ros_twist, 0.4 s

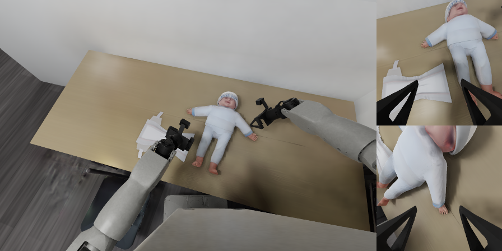R 561 -317 130, 8 43 -90, 62 -73 -29, 89. L 458 86 175, 57 -33 -75, -52 -85 -2, 89. Base. Head 0 66. Camera 161 61 976, 40 0 -92, 1 -100 0

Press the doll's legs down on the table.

right_twist: {linear: {x: -0.002, y: -0.012, z: -0.016}, angular: {x: -0.01, y: 0.02, z: -0.01}}
right_gripper: {position: 0.090}
left_twist: {linear: {x: -0.047, y: -0.121, z: -0.035}, angular: {x: 0.00, y: 0.02, z: -0.08}}
left_gripper: {position: 0.089}
cmd_vel: {linear: {x: 0.000, y: 0.000}, angular: {z: 0.000}}
head: {pan: 0.00, tilt: 0.00}
